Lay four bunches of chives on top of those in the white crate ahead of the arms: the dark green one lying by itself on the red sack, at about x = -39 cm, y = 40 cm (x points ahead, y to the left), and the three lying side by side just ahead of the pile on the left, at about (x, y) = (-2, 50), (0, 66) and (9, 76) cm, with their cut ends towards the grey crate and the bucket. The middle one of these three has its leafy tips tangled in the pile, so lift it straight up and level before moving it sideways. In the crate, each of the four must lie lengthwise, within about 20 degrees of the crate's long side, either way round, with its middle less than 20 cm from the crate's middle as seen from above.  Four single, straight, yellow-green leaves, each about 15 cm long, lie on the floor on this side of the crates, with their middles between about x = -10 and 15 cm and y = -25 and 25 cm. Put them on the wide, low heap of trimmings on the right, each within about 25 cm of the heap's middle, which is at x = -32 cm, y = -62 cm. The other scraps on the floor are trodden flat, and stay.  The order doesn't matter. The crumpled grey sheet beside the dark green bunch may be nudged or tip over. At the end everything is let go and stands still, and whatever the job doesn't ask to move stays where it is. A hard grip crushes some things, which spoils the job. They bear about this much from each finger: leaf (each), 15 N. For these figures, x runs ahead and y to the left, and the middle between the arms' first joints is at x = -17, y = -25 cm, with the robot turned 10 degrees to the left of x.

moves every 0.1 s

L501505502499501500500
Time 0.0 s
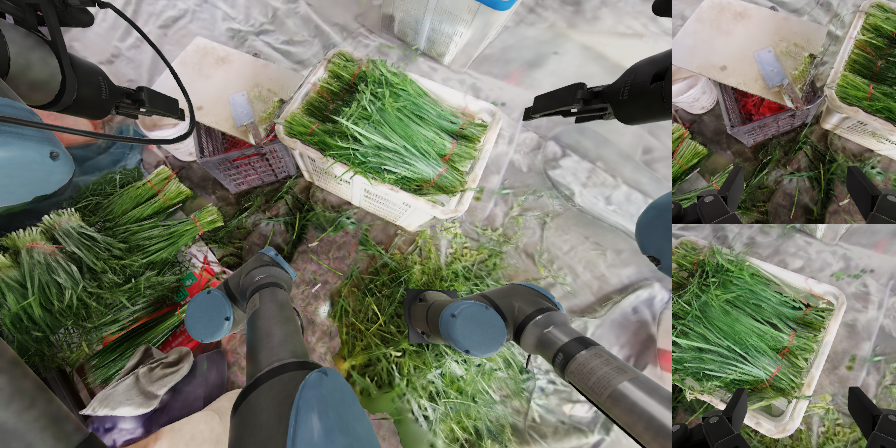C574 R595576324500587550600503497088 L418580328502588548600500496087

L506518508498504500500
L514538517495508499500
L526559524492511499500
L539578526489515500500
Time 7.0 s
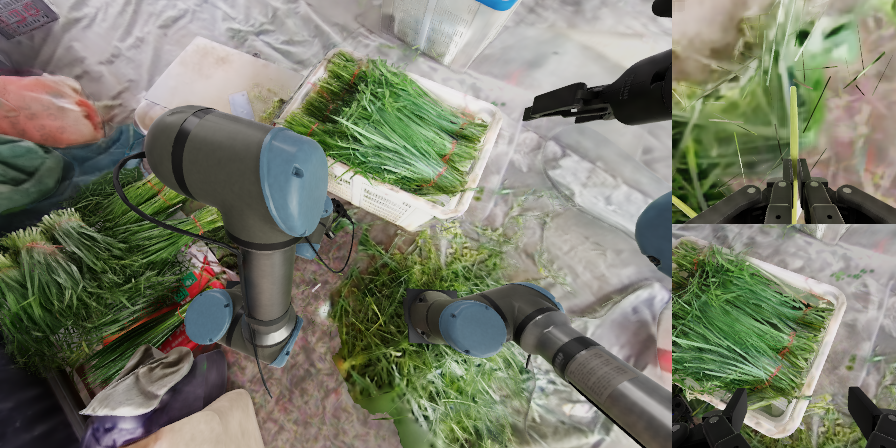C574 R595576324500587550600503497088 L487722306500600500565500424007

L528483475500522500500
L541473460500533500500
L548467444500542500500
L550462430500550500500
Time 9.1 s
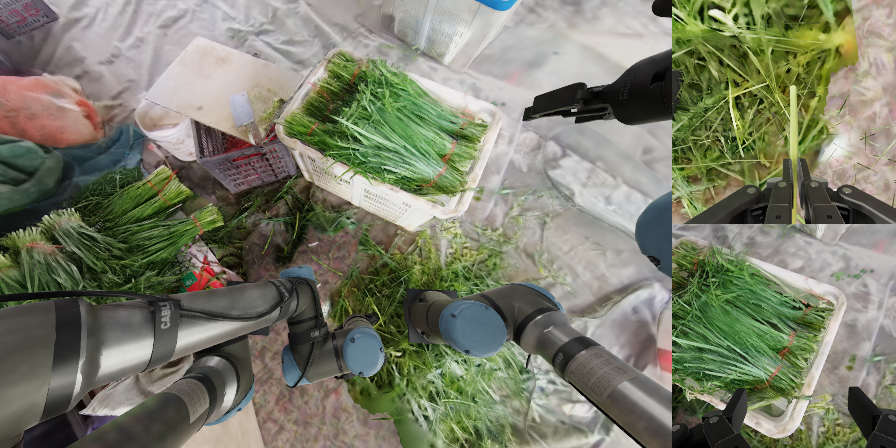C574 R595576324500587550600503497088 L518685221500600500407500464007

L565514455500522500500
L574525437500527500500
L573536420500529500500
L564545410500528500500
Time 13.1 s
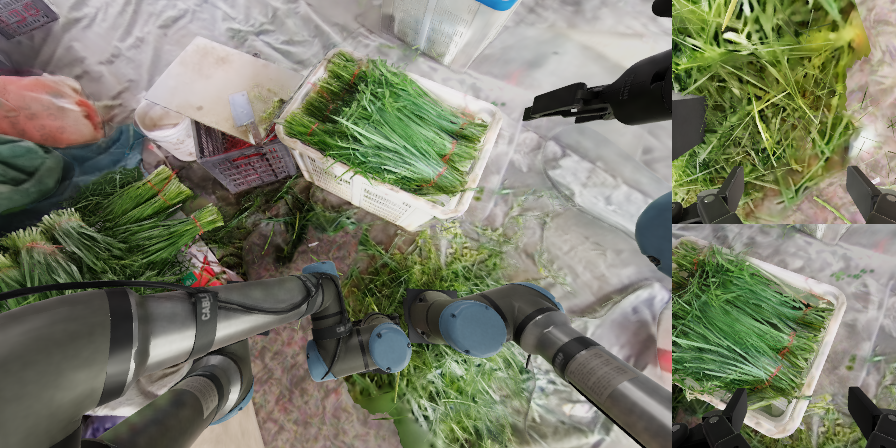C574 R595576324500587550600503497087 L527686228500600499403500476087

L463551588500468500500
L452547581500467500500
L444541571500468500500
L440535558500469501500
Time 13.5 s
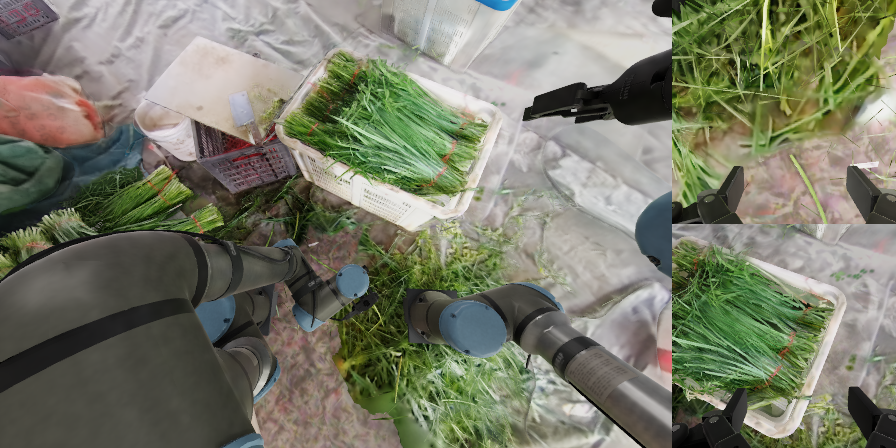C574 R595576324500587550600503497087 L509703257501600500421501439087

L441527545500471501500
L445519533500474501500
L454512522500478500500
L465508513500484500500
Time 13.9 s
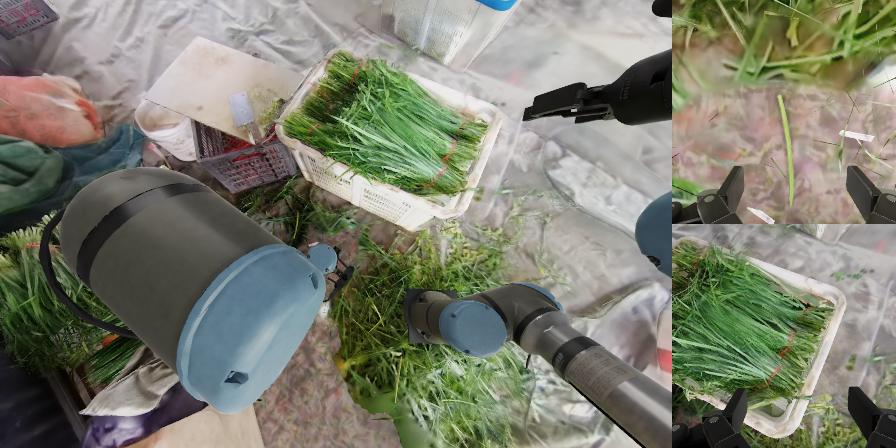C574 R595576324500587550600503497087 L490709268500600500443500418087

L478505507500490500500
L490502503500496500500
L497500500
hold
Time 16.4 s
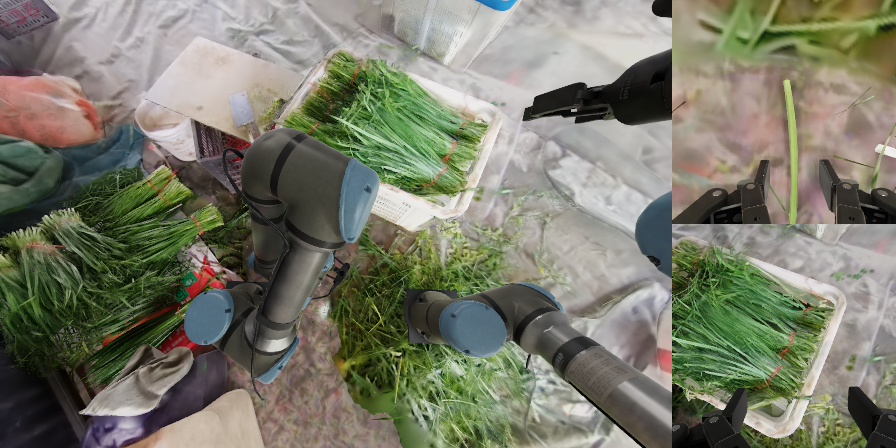C574 R595576324500587550600503497087 L489730270500600500448500414041

L500500500500500500461
L500500500500500500472
L500500500500500500487
hold
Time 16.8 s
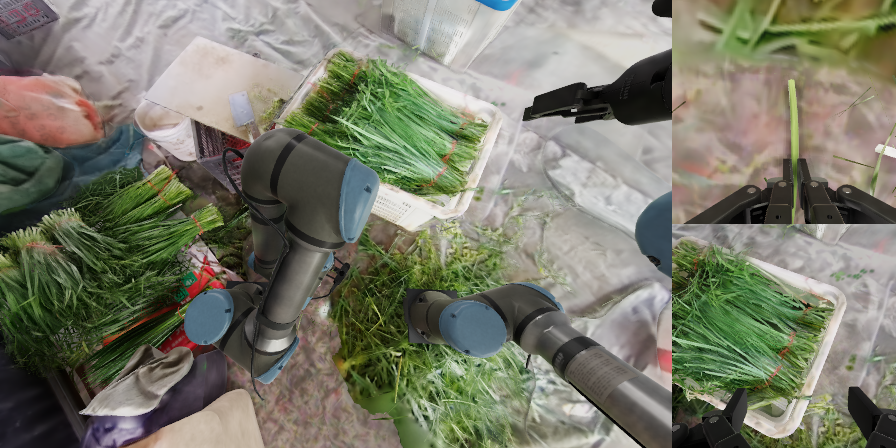C574 R595576324500587550600503497087 L489730270500600500448500414007

hold
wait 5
L501488499
L502477498
L507463487500505500500
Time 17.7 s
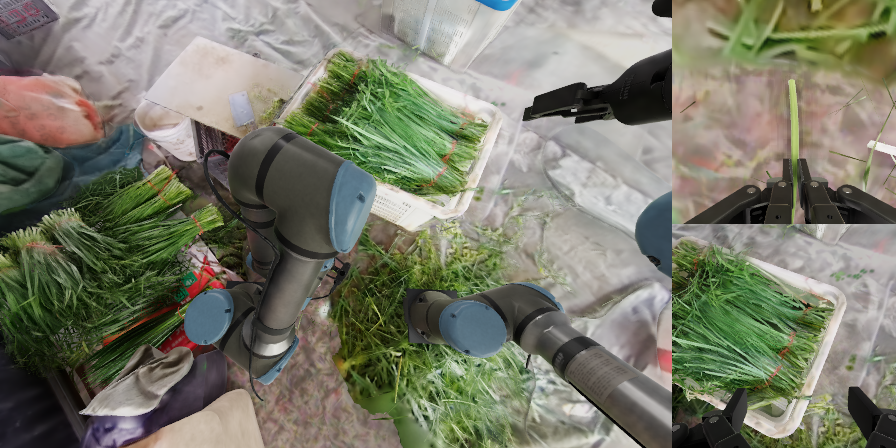C574 R595576324499587550600503497087 L489725270500600500448500415008

L512460477500511500500
L517458466501516500500
L518460463501517500500
L516461459500518500500
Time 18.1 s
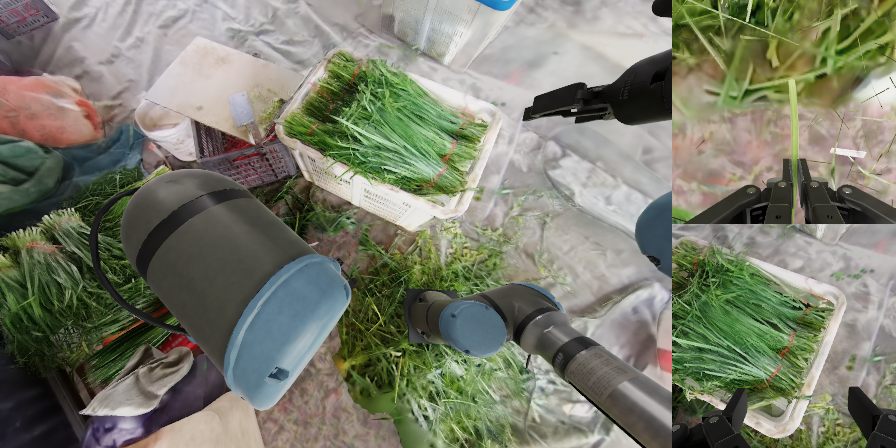C574 R595576324499587550600503497087 L495710258500600500433500426008

L515460459500518500500
L512461458500518500500
L511460458500517500500
L507462459500518500500
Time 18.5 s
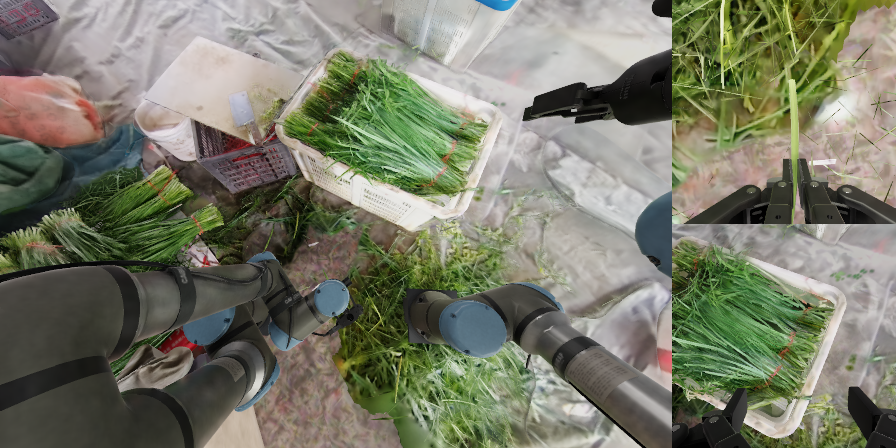C574 R595576324499587550600503497087 L500696243500600500418500442008

L506463460500518500500
L503467463500516500500
L501470467500512500500
L500482480500507499500
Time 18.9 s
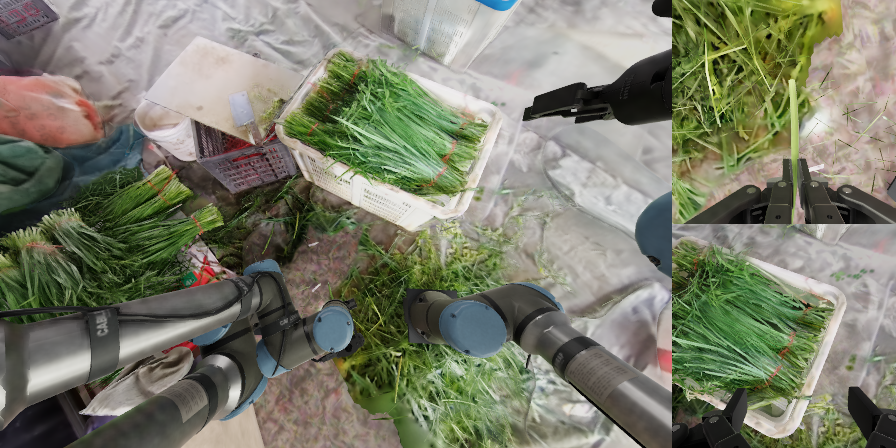C574 R595576324499587550600503497087 L501684231500600500409500458008

L500492491
hold
hold
hold
L504501499500501501500
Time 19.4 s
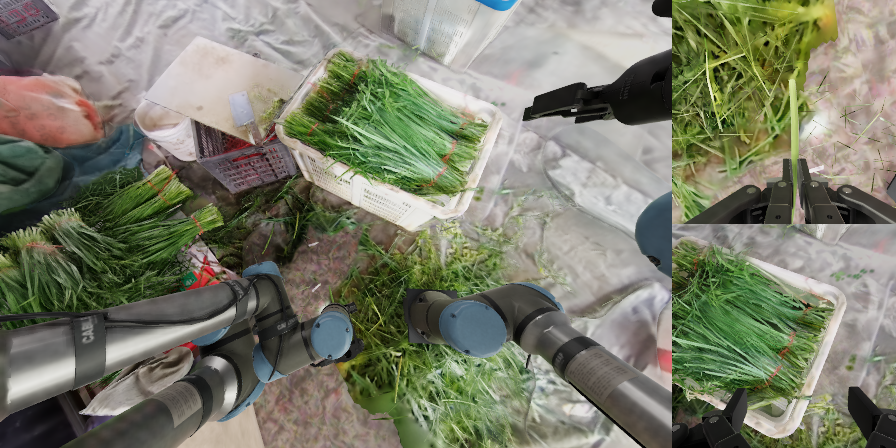C574 R595576324499587550600503497087 L501683229501600500408501460008

L518500494500505501500
L538501486500510500500
L557504474500516500500
L569512459500520500500
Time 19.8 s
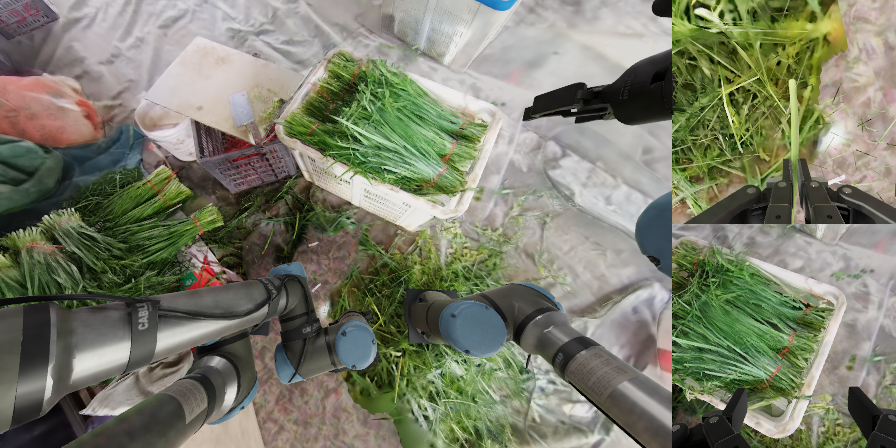C574 R595576324499587550600503497087 L516684224500600500404500473008

L575522443500523500500
L574533428500524500500
L566542417500524500500
L553548412500523500500
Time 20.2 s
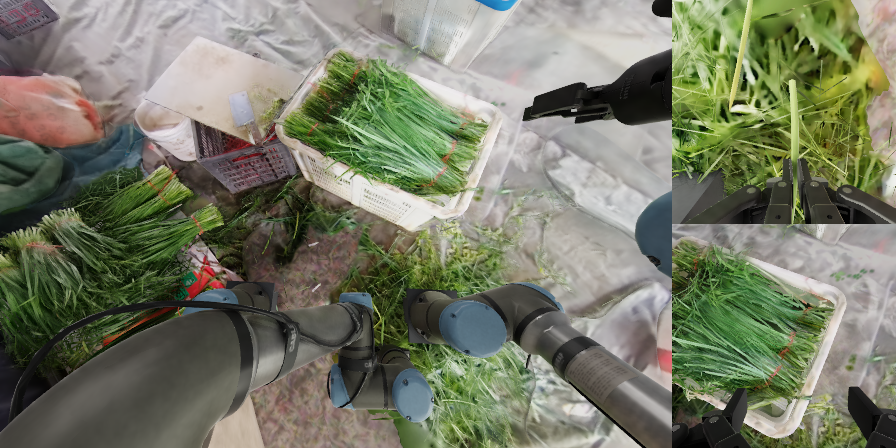C574 R595576324499587550600503497087 L542696198500600500400500502008

L537549417500520500500
L523542431500515500500
L512529454500509500500
L505513479500504500500
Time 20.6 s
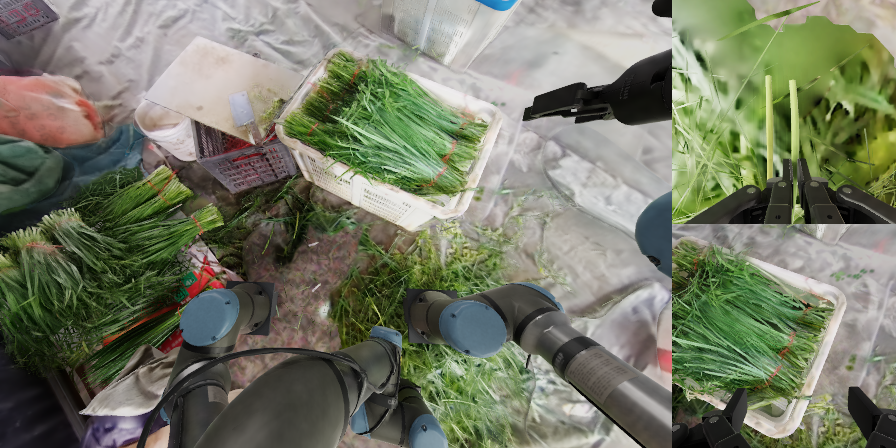C574 R595576324499587550600503497087 L550709176500600500402500519008

L502504494
hold
hold
hold
L500500500500500500540
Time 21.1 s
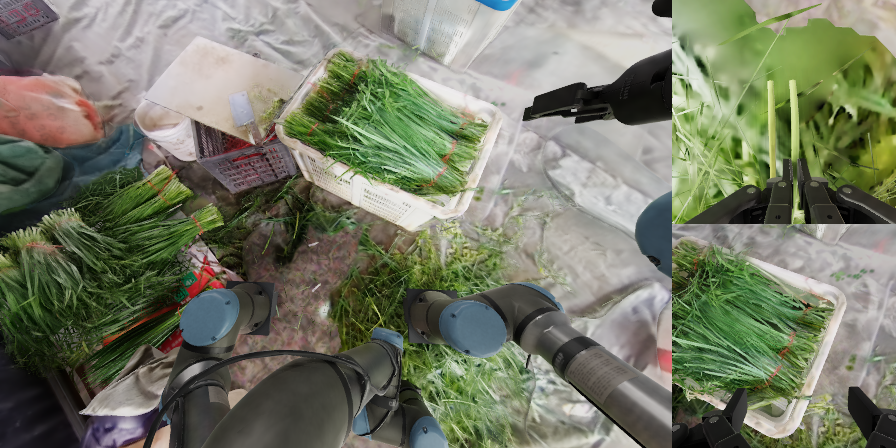C574 R595576324499587550600503497087 L550710175500600500402500520008

L500500500500500500540
L500500500500500500540
L500499500500500500540
L498486502500500500540
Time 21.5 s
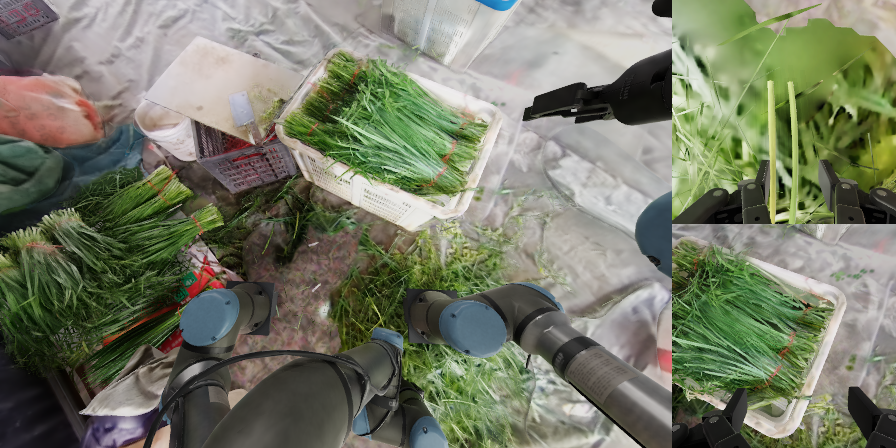C574 R595576324499587550600503497087 L550710175500600500402500520051

L496472503500500500540
L485457513500496499530
L475454522500491499518
L466453531500488500506
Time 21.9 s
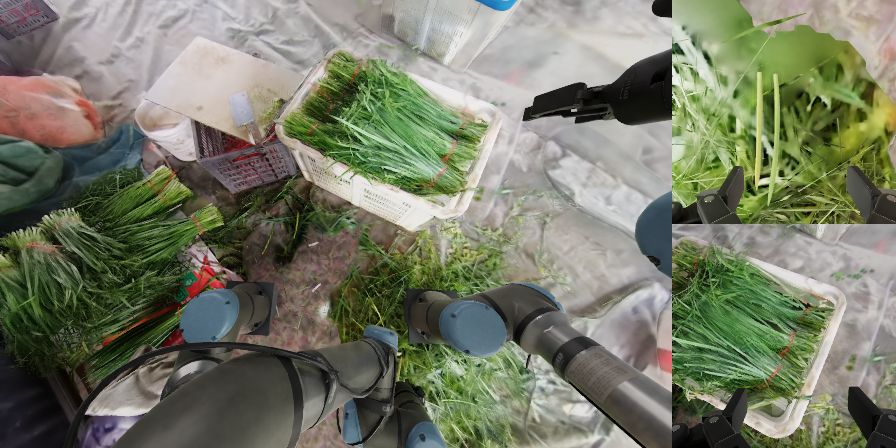C574 R595576324499587550600503497087 L544695180500600500401500514087

L465454532500487500500
L463456533500488500500
L463456532500487500500
L462456533500488500500
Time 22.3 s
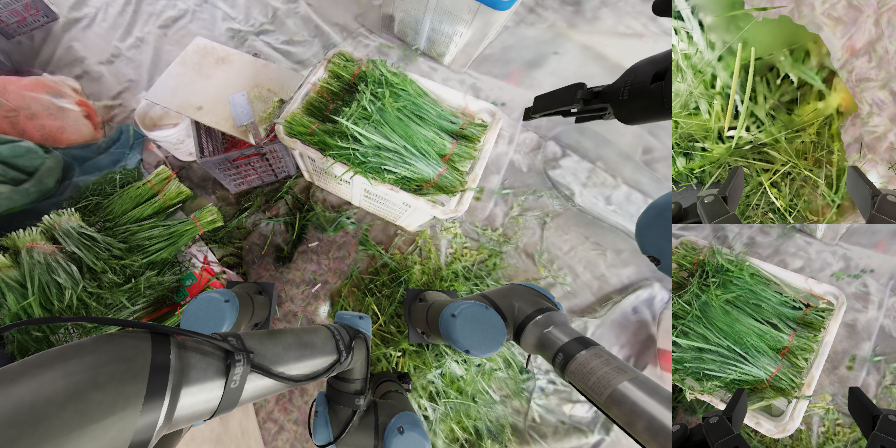C574 R595576324499587550600503497087 L531679191500600500400500498087

L462455532500487500500
L462456533500488500500
L464456533500487500500
L471460533500489500500
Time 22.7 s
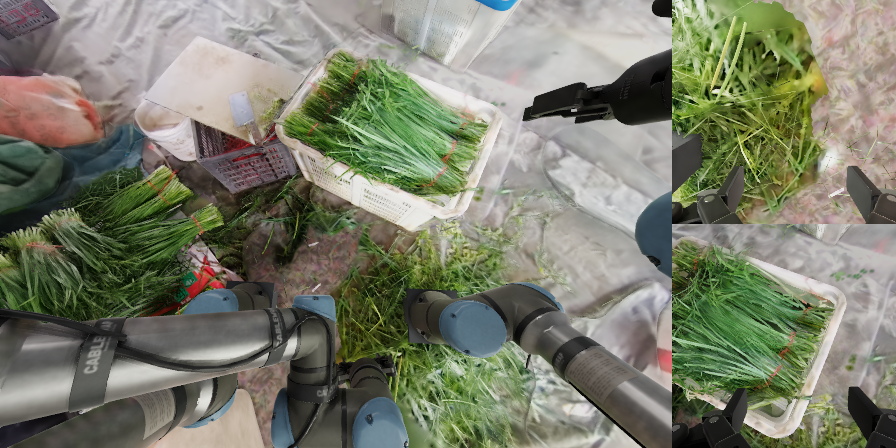C574 R595576324499587550600503497087 L517663203500600500402500483087

L477465532500490500500
L488480520500494500500
L494492509
hold
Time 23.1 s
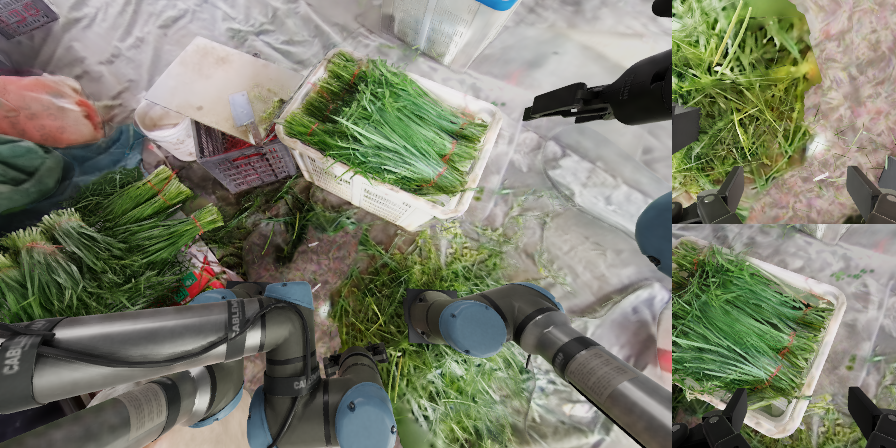C574 R595576324499587550600503497087 L513656209500600500403500475087

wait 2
L501501503500499500500
L505504510500494500500
L510509523500486500500
L514515536500478500500
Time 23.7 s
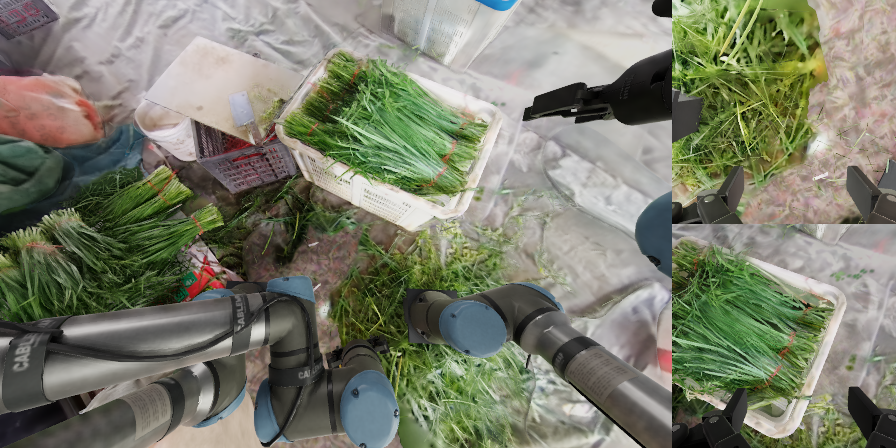C574 R595576324499587550600503497087 L515658214500600500406500466087

L516520549500472500500
L515524561500466500500
L512528572500460500500
L506531581500455500500
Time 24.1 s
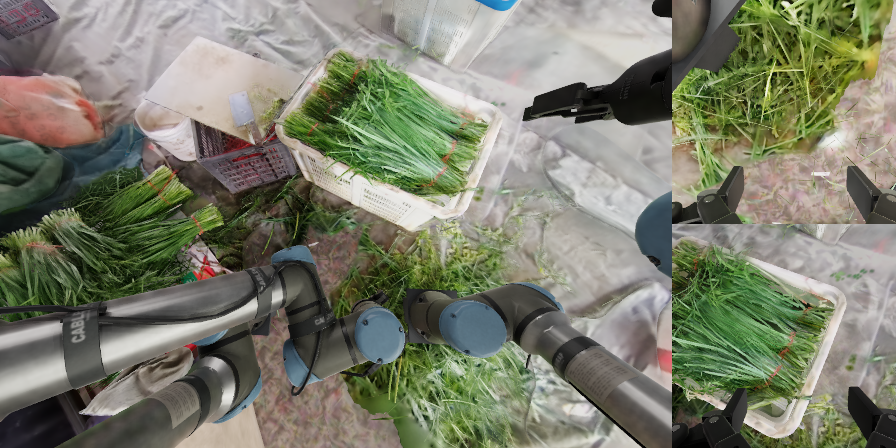C574 R595576324499587550600503497087 L520667237501600500430501429087

L498534587499452500500
L488536592499449500500
L477538594499447500500
L465538593500445500500
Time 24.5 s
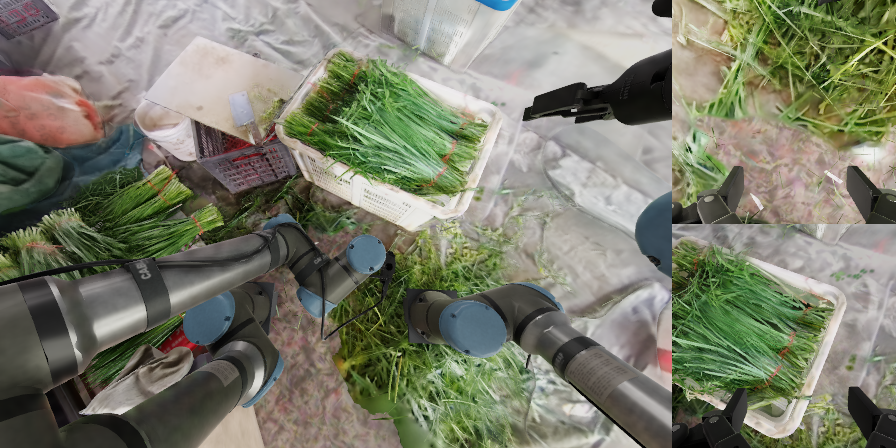C574 R595576324499587550600503497087 L514680270501600500487500401087

L454539589500444500500
L445538583500444500500
L438537575499445501500
L433535565499447501500
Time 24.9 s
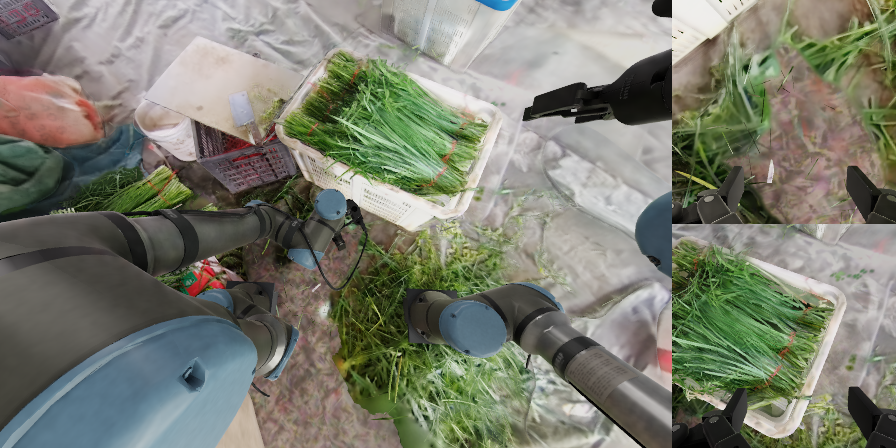C574 R595576324499587550600503497087 L494694299501600500554500416087

L430533554500450500500
L430531544500453500500
L434527534500456500500
L440524525499461500500
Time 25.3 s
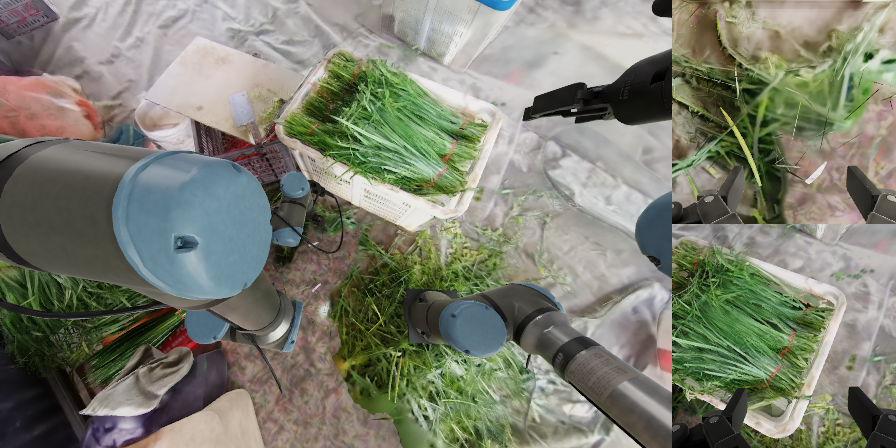C574 R595576324499587550600503497087 L469704314500600500591500459087

L447520517500467500500
L456516512500473500500
L467512507500480501500
L480507504499488500500
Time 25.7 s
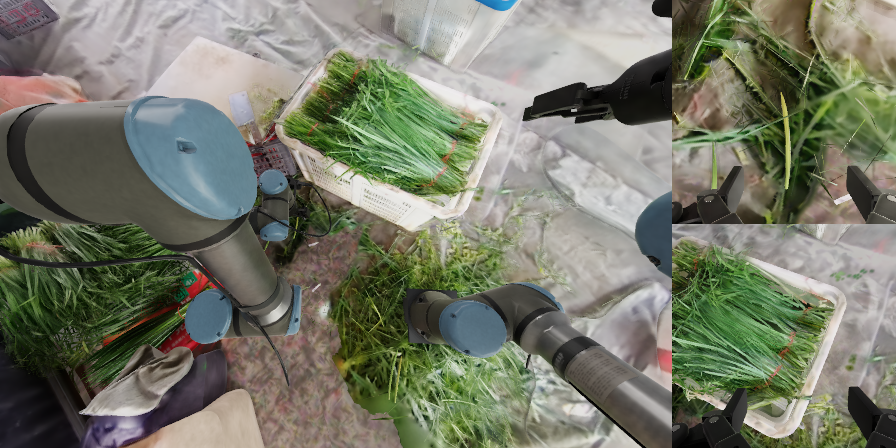C574 R595576324499587550600503497087 L455710318500600500600500490087

L491504501499495500500
L498501500
hold
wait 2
L500505501
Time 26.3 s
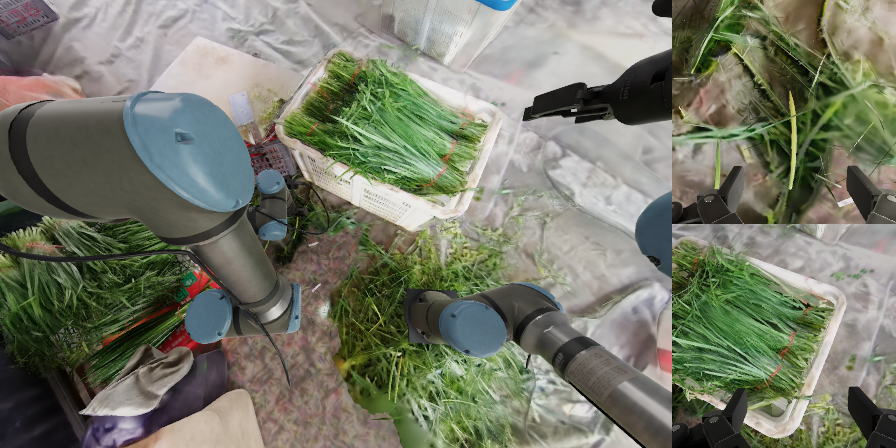C574 R595576324499587550600503497087 L453710318500600500600500493087

L501520502
L501537502
L502549500
L502548497500501500500
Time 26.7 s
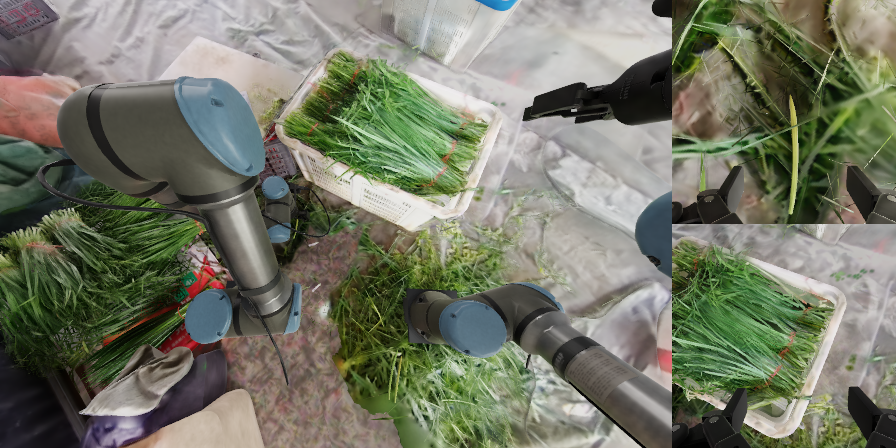C574 R595576324499587550600503497087 L454723318500600500600500493087

L502535496
L501517497
L501504499
hold
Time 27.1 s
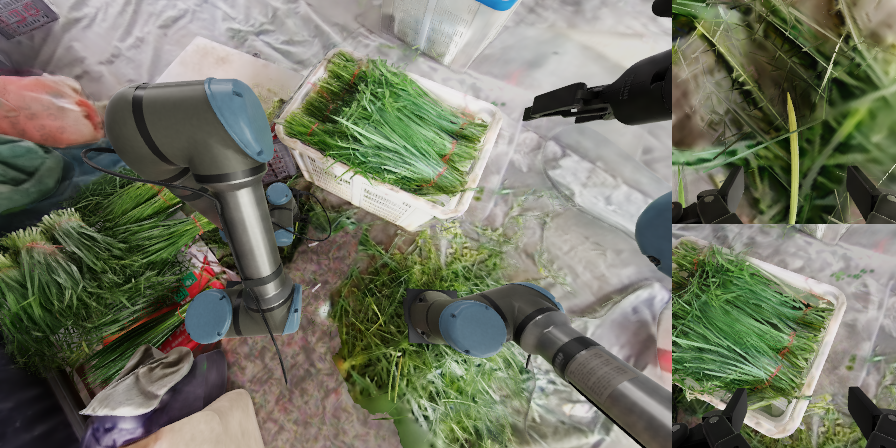C574 R595576324499587550600503497087 L454730317500600500600500492087

hold
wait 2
L500500500500500500460
L500500500500500500460
L500500500500500500460
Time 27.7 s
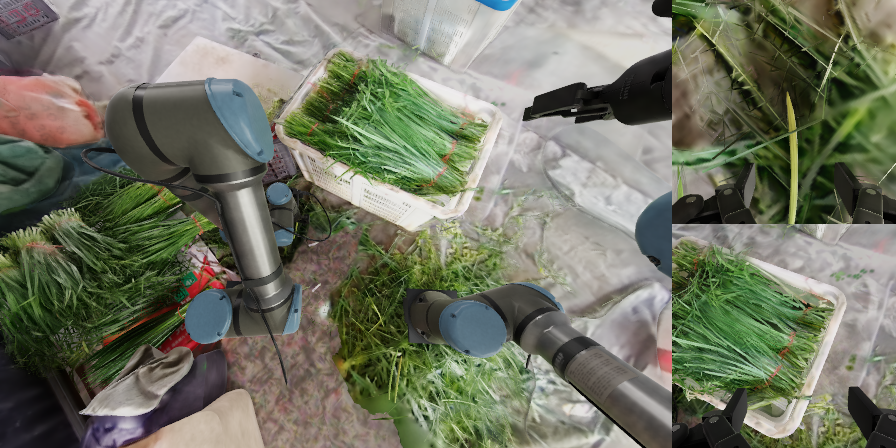C574 R595576324499587550600503497087 L454730317500600500600500492063

L500500500500500500460
L500500500500500500460
L500500500500500500461
L500500500500500500472
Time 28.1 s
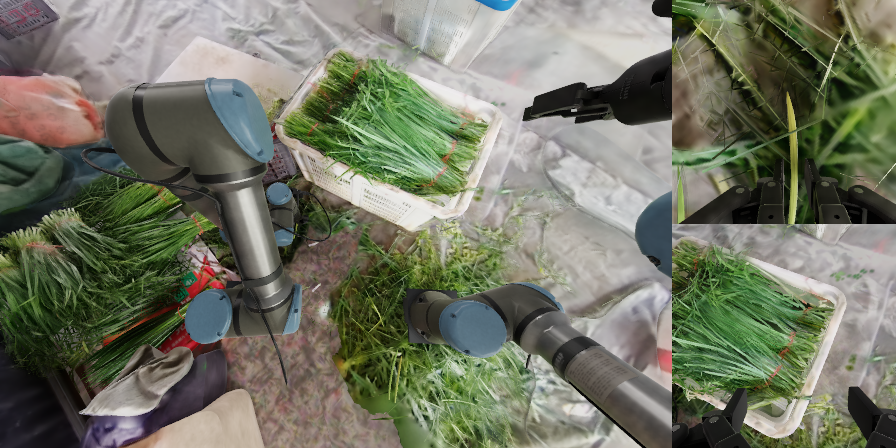C574 R595576324499587550600503497087 L454730317500600500600500492014

L500500500500500500487
hold
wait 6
L500494500
L500487500
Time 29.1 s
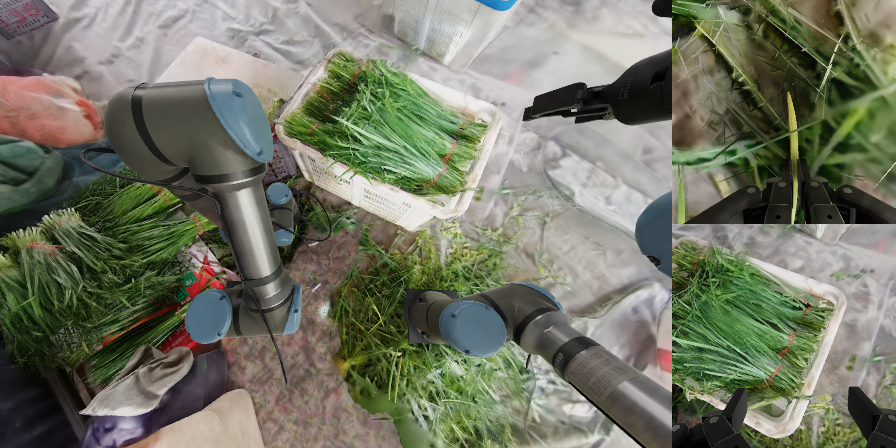C574 R595576324499587550600503497087 L454729317500600500600500492008

L500480500
L500477500
L500485500
L500493500
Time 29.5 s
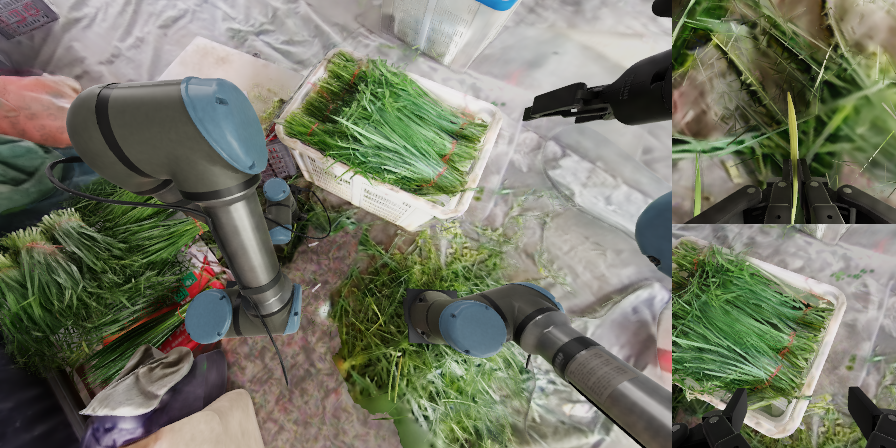C574 R595576324499587550600503497087 L454722318500600500600500492008

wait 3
L503498499500502500500
L513495496500509500500
L528489491500519500500
L543484485500529500500
